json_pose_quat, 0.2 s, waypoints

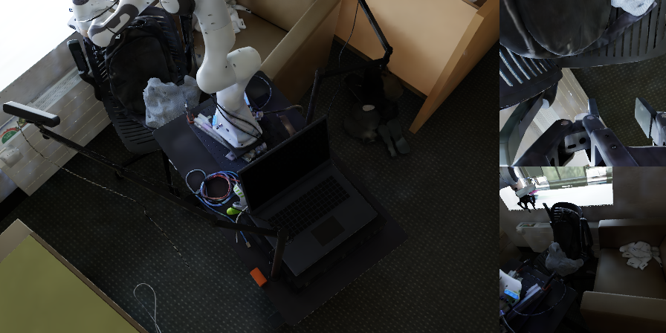R 519 333 167, 9 4 -100, -97 22 -8, 41. Camera -975 583 1856, 37 -26 -90, -56 -83 1
{"arm": {"position": [0.519, 0.333, 0.167], "rotation": [0.046, -0.622, 0.781, -0.012], "gripper": 0.041}}

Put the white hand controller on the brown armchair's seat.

{"arm": {"position": [0.478, 0.305, 0.177], "rotation": [0.051, -0.625, 0.778, -0.035], "gripper": 0.042}}
